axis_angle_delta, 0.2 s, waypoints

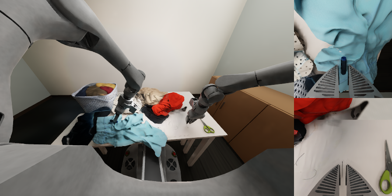R 217 -305 40, 23 0 -97, 3 -100 1, 16. L 197 279 97, 2 52 -86, -100 2 -1, 25. Base. Camera -237 26 583, 83 2 -56, 1 -100 -1

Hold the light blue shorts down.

right position: -0.3 -1.2 2.5; rotation: 0.19 0.26 0.95 1.6; gripper: 1.8
left position: 0.0 0.3 -0.5; gripper: 2.6
